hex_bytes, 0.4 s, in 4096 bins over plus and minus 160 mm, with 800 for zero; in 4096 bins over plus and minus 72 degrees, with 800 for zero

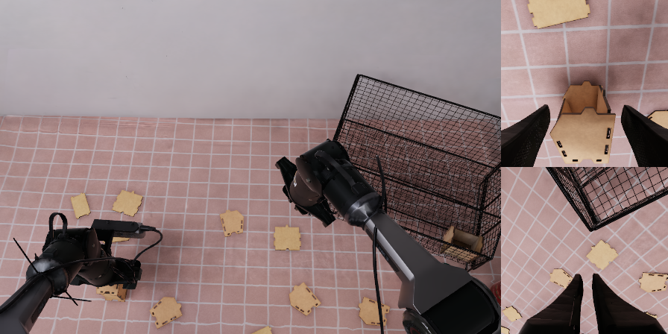R 96 786 344, -9 98 15, 61 17 -77, 11. L -271 897 221, 1 100 -1, 100 -1 -8, 77. Camera 939, 0 88 47, 100 -1 0

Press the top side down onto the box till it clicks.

800800800800800800E327668016F88038017FA38F
